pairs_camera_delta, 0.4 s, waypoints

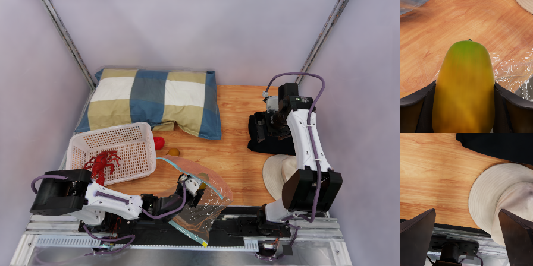R 272 17 843, -8 24 97, 99 -11 11, 81. L -7 195 821, 64 -47 61, 74 60 -31, 55. Camera 919, 2 -54 -84

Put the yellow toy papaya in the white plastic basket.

R: position x=+0 y=+0 z=+0 grip=-1 | L: position x=+0 y=+0 z=+0 grip=-40
